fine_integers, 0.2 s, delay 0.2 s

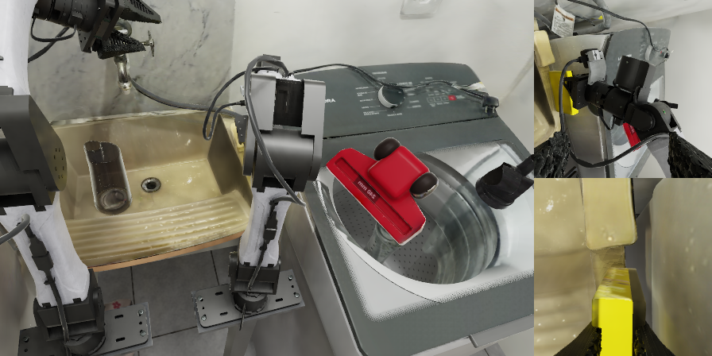R 340 -244 604, 30 -5 -95, -5 -100 4, 17. L 351 -22 899, 18 -87 -47, -15 -49 86, 63. Camera -250 1 1253, 57 -29 -77, -29 -95 14
34047,-24450,60421,30560,-664,4755,1720,35108,-2215,89904,20666,-512,2797,6317

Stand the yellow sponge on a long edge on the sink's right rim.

33427,-24081,58178,30752,-423,4561,1362,35124,-2202,89911,20666,-531,2808,6256
